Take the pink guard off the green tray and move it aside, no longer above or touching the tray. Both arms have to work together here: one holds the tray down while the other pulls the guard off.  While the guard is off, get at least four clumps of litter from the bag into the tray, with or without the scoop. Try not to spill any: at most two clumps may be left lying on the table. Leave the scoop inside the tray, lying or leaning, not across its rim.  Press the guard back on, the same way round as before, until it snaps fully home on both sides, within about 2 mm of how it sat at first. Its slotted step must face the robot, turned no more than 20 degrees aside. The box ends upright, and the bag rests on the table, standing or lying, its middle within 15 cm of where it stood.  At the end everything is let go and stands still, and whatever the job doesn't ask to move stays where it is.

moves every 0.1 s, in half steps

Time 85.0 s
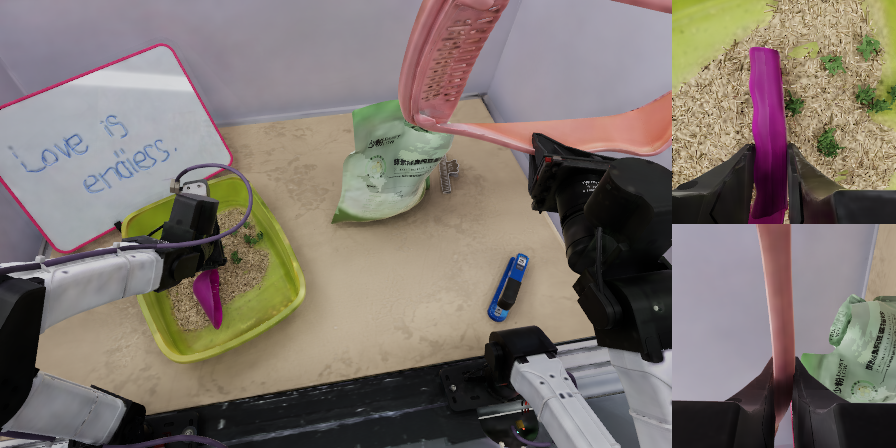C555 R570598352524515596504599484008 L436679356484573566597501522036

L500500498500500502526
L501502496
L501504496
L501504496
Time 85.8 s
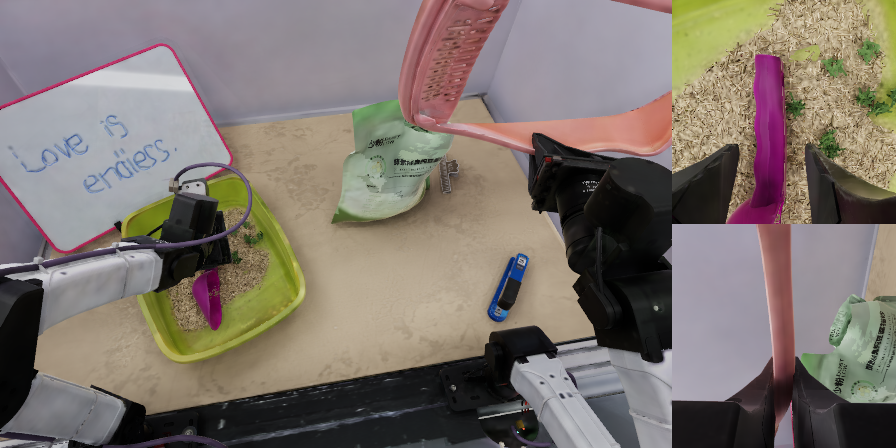C555 R570598352524515596504599484008 L435678356483573567597501523050

L500458498
L500414498
L500378498
R479476519495494495493 L497364491
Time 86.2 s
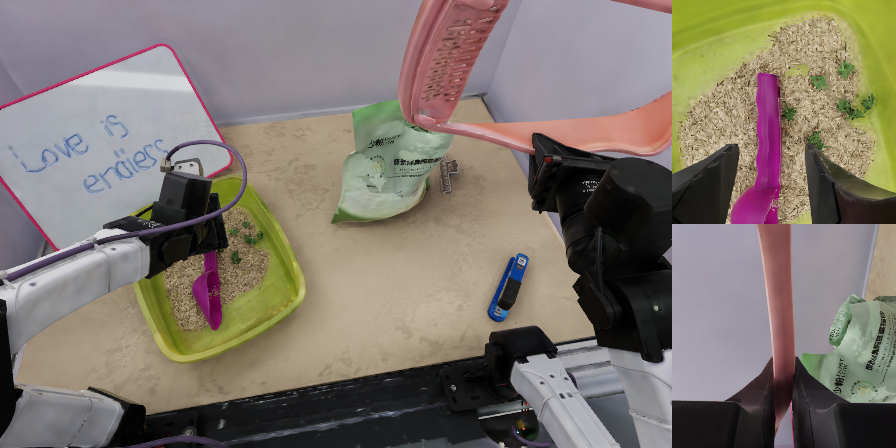C555 R570598352524515596504599484008 L436663358484570569597499523050

R460450536491488493493 L493368481491500505500
R430426562488484486493 L482384463484502514500
R415422576485484481493 L473394449479504521500
R405438576482486475493 L467398436478506527500
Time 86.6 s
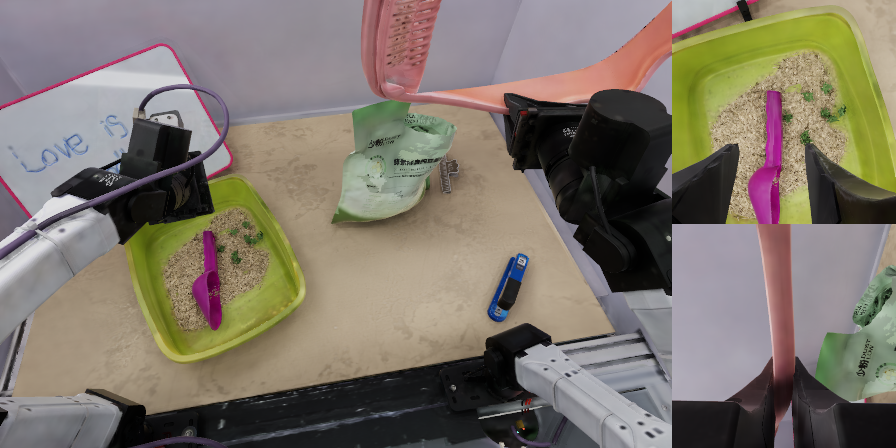C555 R556587363512519597511597479008 L435640358482569570597501524050

R404450572482490471493 L464394430477508531500
R399466563483492467493 L459394423479510531500
R392478554485492463493 L456396418479510533500
R387496547484490459493 L451402411481510533500
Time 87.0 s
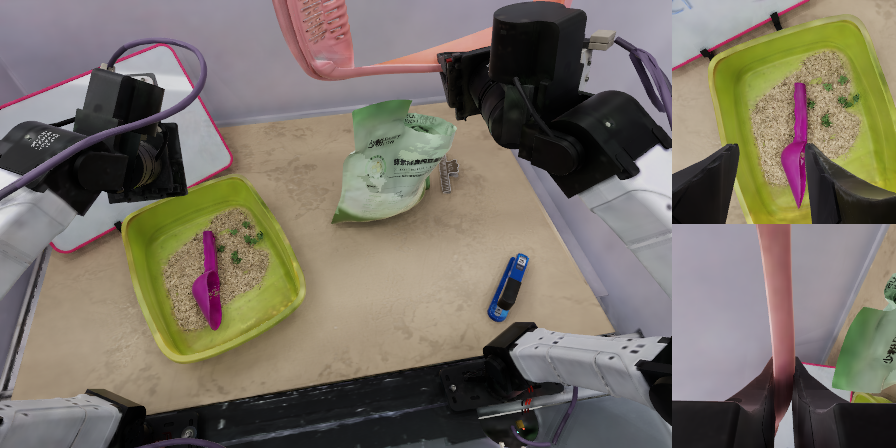C555 R535582376505528596528592472008 L430619351476568569597511522050

R387504537484490457493 L452404407481510531500
R386518529485488453493 L453420412483510530500
R385530523485486451493 L456434418484508528500
R391550511484484447493 L462456429484508524500
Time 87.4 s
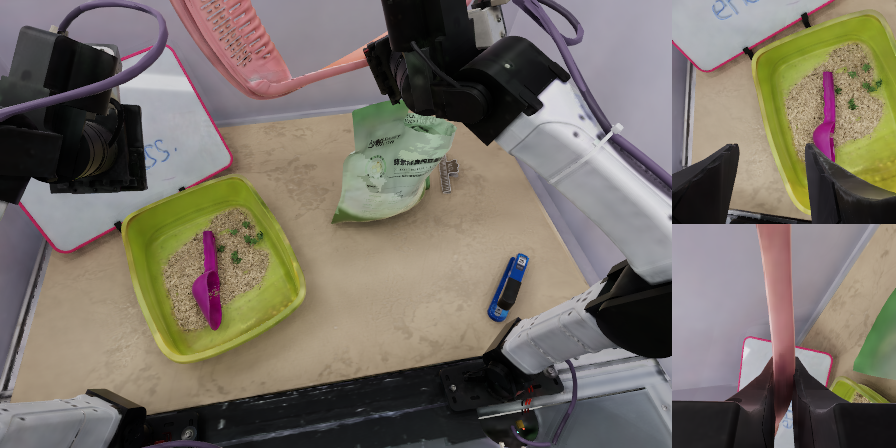C555 R512585382500534594548582470008 L424603341471567569596520520050

R398558504482482445493 L469470440484508522500
R410566496482480445493 L478488460485506516500
R420568492482480445493 L488500476488506512500
R434572484482478445493 L494508487488506510500
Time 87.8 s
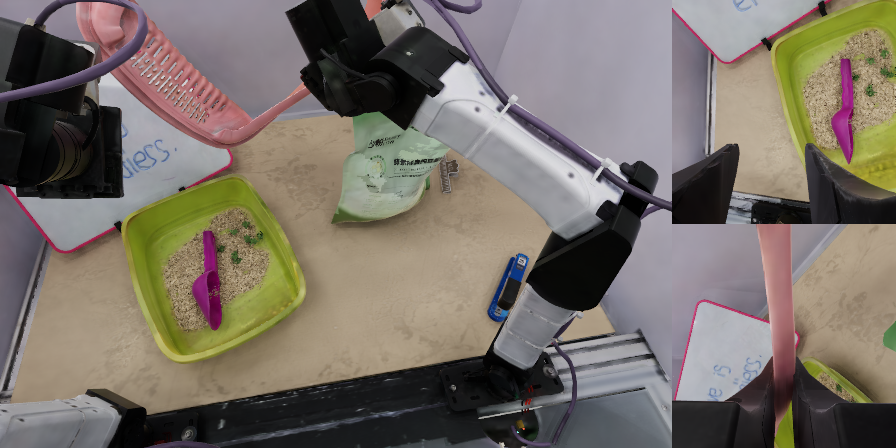C555 R493596383497544590570565471008 L421599335469567567595526518050

R442574481482476445493 L499510494491506509500
R453578477482476447493 L501508496493504507500
R458578473480474448493 L500506500495504505500
R464580468477470450493 L502506500495504505500
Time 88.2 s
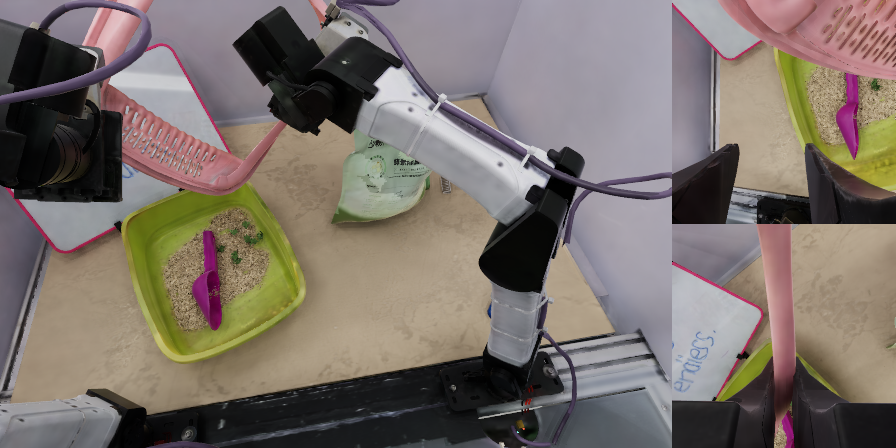C555 R482609382497553585587543476008 L421600334468568566595528517050

R467580465475468452493 L502506502
R476582458473466453493 L502506502
R480580456471466455493 L502504502
R489580452469464455493
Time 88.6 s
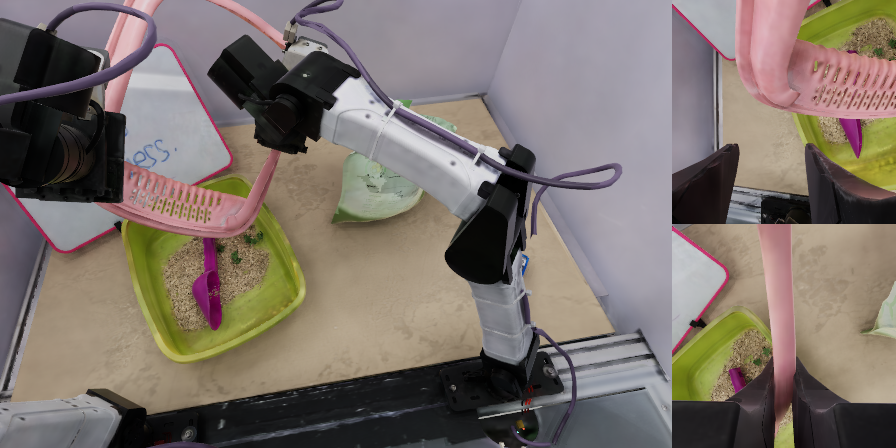C555 R477622379497563577597522486008 L421600334468569565594530515050

R494578450466464456493
R502576446464462458493
R507572444462462460493
R513568441459462461493
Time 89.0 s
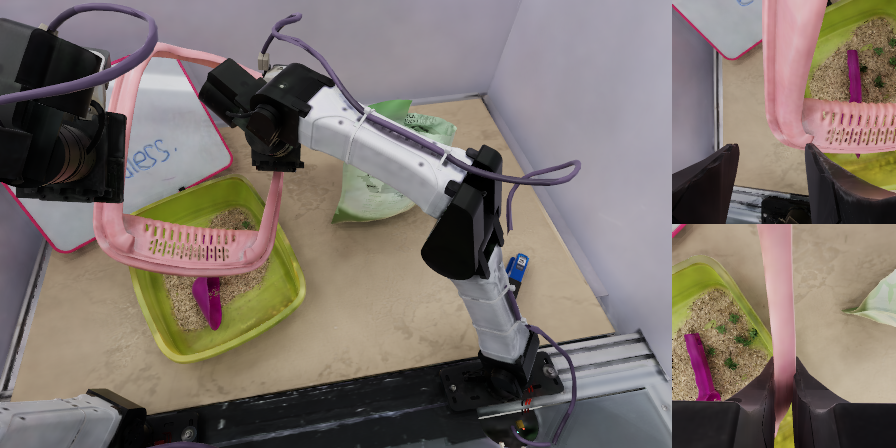C555 R475634374498575566600503500008 L421600334468569565594530515050

R518566438457462463493
R524562435455462465493
R533560432453462464493
R537552433453464466493
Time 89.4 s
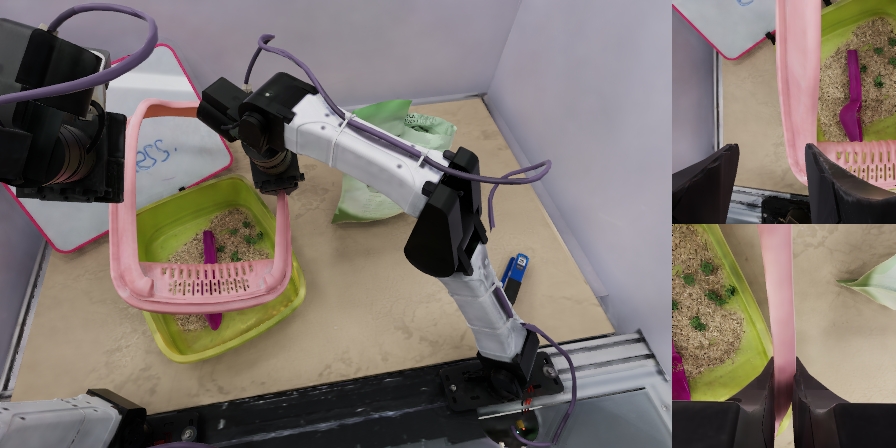C555 R475644367499587550598490518008 L421600334468569565594530515050

R541546433452466470493
R535528447463476478493
R532514461474484484493
R528500474484492487493
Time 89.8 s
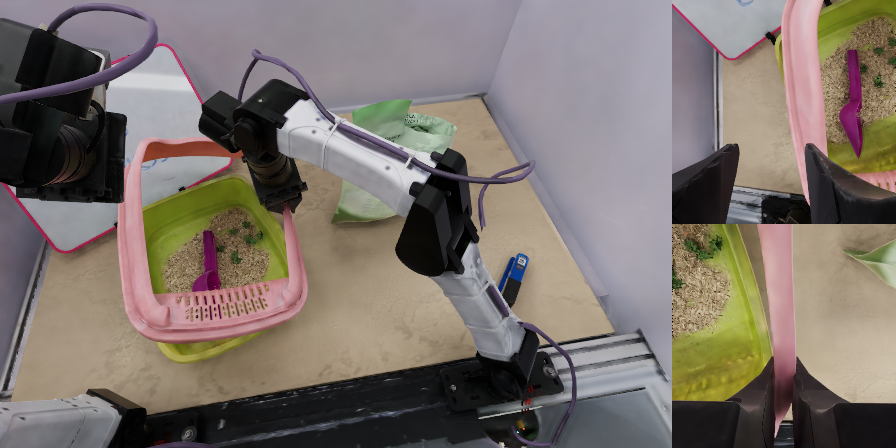C555 R477649362501593538594486530008 L421600334468569565594530515050

R525496482489496490493
R525496486491498491493
R525498486491498491493
R522498487493498493493
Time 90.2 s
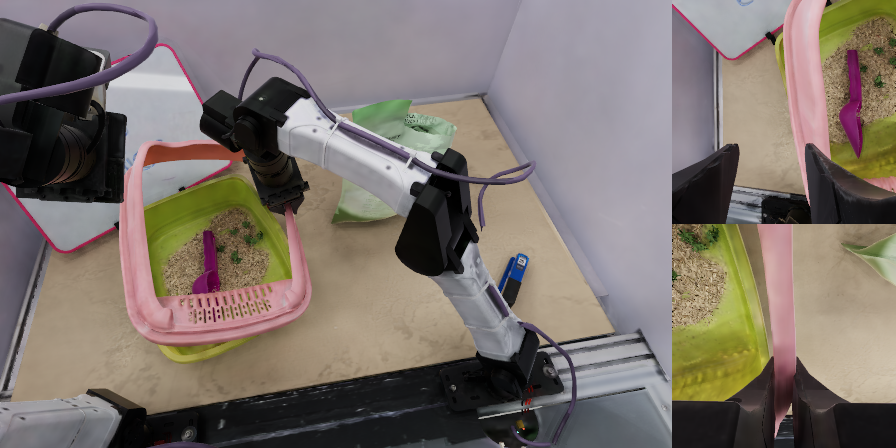C555 R478648361502593536594485532008 L421600334468569565594530515050

R518498491495500493493
R511500494
R507498495
hold
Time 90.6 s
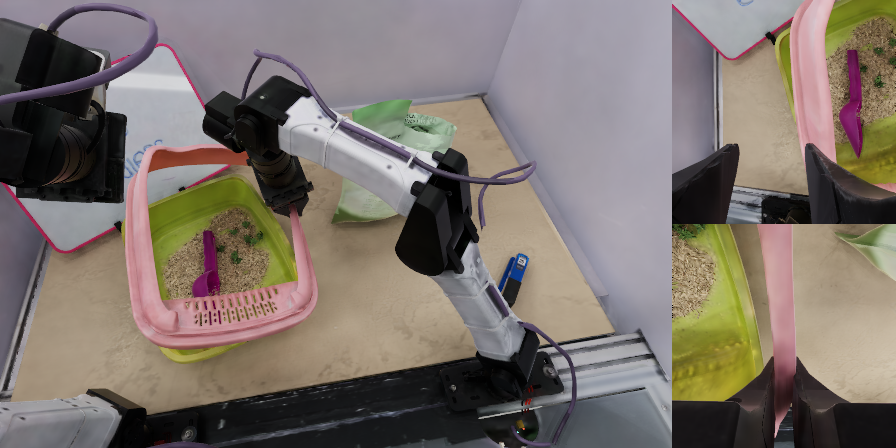C555 R480648359505594533593483533008 L421600334468569565594530515050

hold
hold
R496500501
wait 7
L511526506500492502500
L524554512500484502500
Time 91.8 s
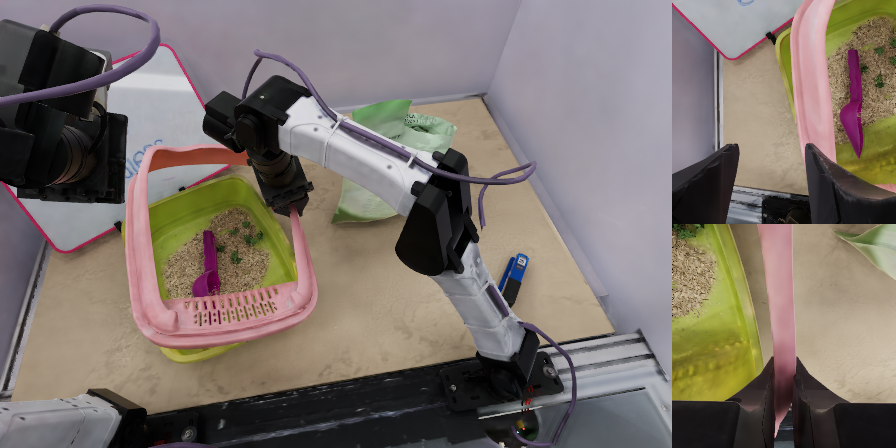C555 R480648359505594533593484532008 L422602334467569564594531515050

L534578517497474504500
L537582524502468500500
L530574529506466501500
L524570528508466499500
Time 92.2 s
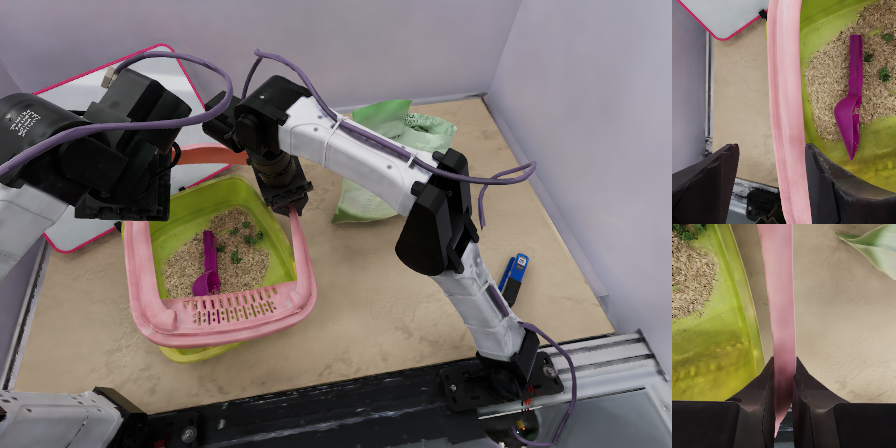C555 R480648360505594534593484532008 L427615336458571557591536522050

L504556527508472501500
L490546527506478501500
L476540525504484503493
L472534522502488502493
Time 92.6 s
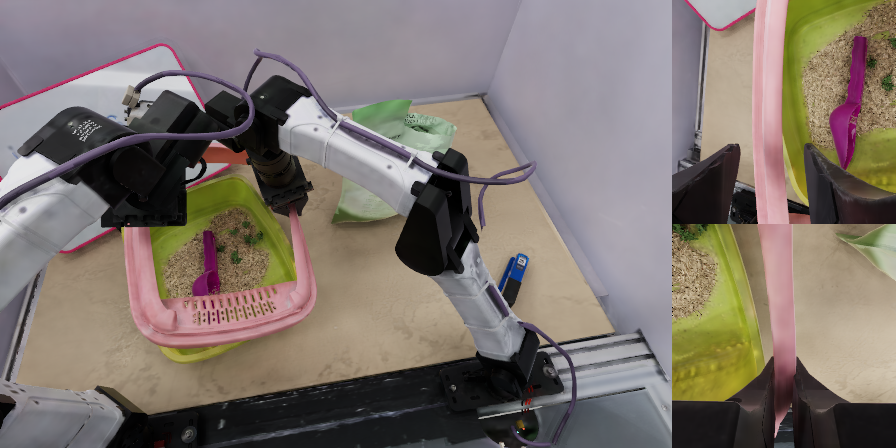C555 R480648360505594534593484532008 L428623338453571553588538529046

L473528520501490504495
L477522519499494504500
L479518515499496506500
L477518515497496506500
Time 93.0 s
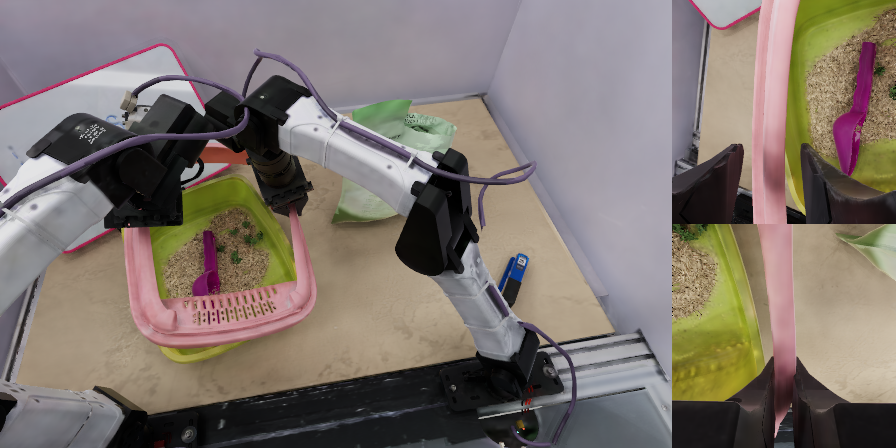C555 R480648360505594534593484532008 L425626340450570551587539531044

L478518513497496506500
L478518511497496506500
L482516509
L485514506
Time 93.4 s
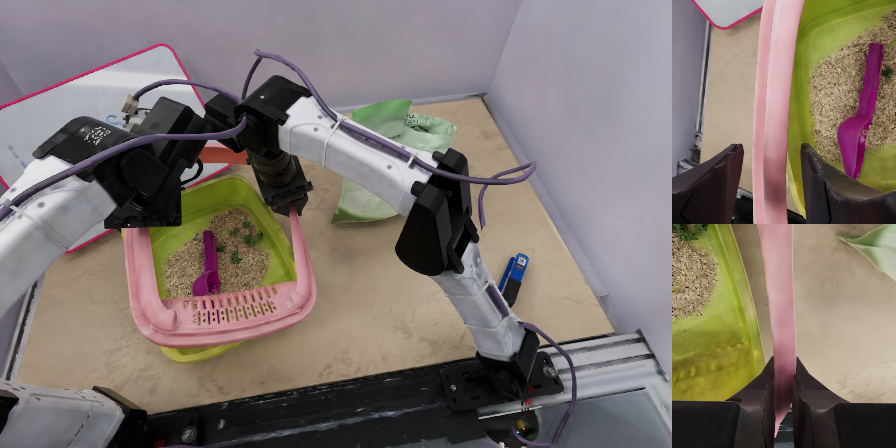C555 R480648360505594534593484532008 L424628341449570550586540531044

L487514506
L487512504
L488508502
L488504502500498502460
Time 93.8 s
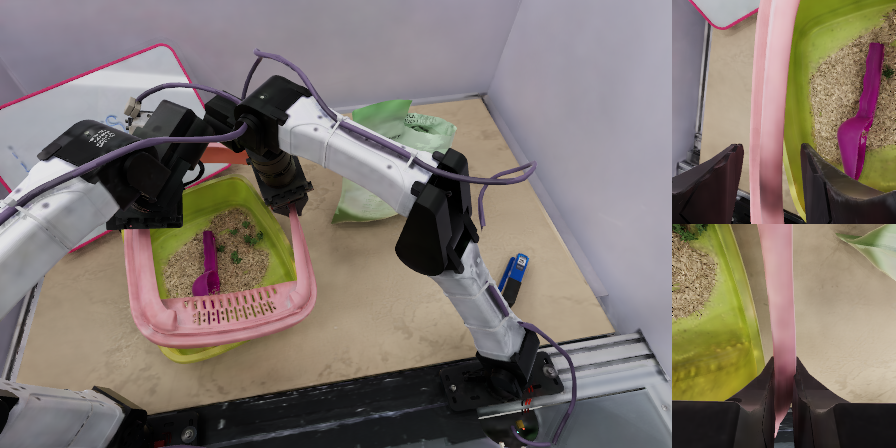C555 R480648360505594534593484532008 L424630342449570549586541531037

L488504502500498502460
L488504502500498502470
L489500504504492499488
L491498505507492497488
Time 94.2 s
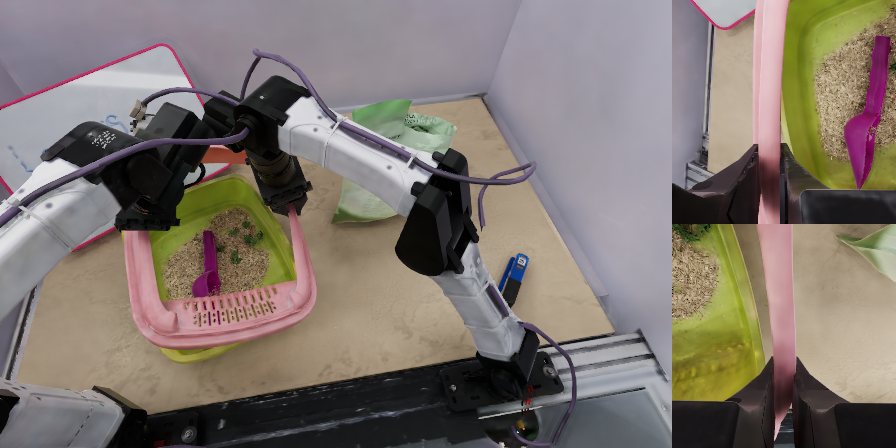C555 R479648360504594534593484532009 L423630341449571549586544527013

R504502499 L491498505507492497488
R504502499 L493498505507492497490
R505502497 L493496505507492497490
R507502497 L495496505507494497490
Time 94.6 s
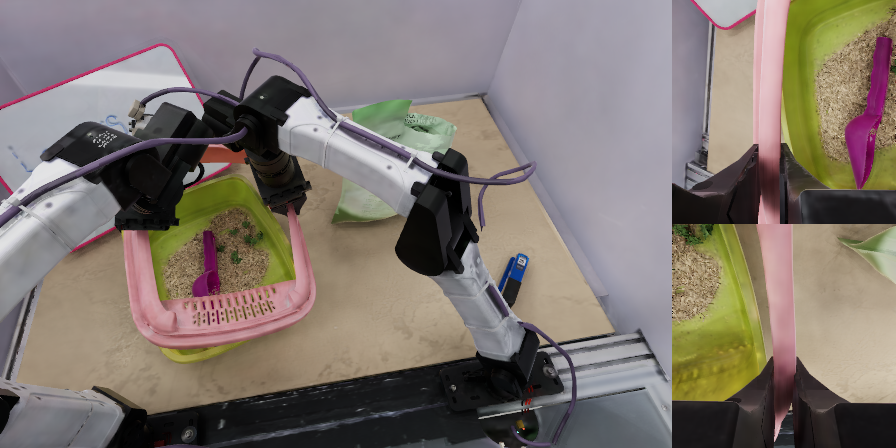C555 R479648360503594535593485532009 L422631341448571548586544528013

R507502495 L495496503507494497490
R507502495 L497496504507494497490
R509502495 L497496504507496497490
R509502495 L500496502507496497490
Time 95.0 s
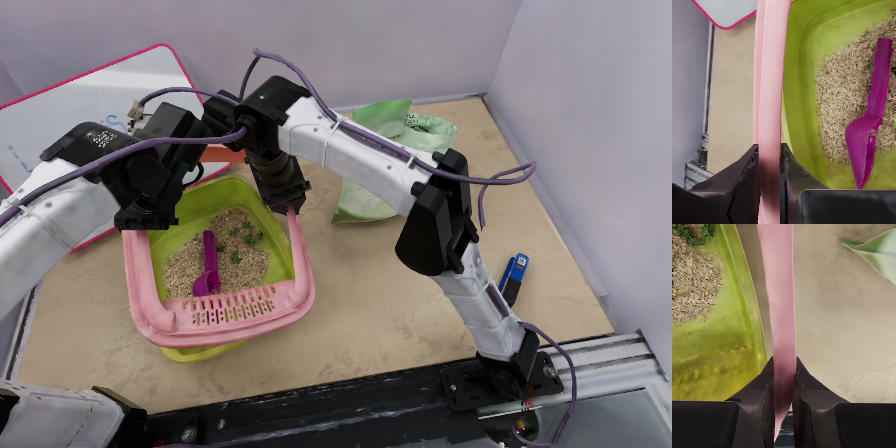C555 R479648360503594535593485532009 L422631341448571548585544528013

R509502493 L500496502505496497490
R509502493 L500494502505496497490
R509502493 L500494502505496497490
R509502493496500497540 L500494502504496503490
